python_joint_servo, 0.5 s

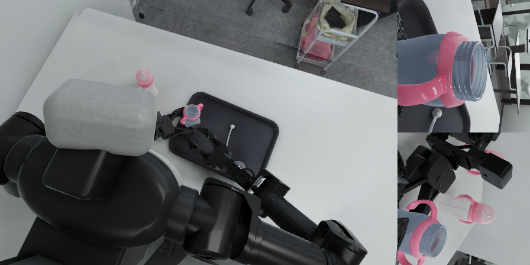R joints 11 -76 49 -119 -18 -29 0, 258 -92 122, 45 86 -25, 89 -40 21, 41. L joints 17 21 -34 -113 2 11 -7, 347 -69 46, 66 -69 -29, -72 -69 0, 58. Camera 30 -186 986, 27 9 -96, 32 -95 0
right.servo_j([0.184, -1.332, 0.848, -2.076, -0.309, -0.502, -0.006])
right.gripper.move(0.041)
left.servo_j([0.305, 0.362, -0.586, -1.973, 0.033, 0.193, -0.126])
left.gripper.move(0.058)

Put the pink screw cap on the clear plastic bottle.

right.servo_j([0.095, -1.742, 0.738, -2.277, -0.005, -0.316, 0.154])
right.gripper.move(0.076)
left.gripper.move(0.018)
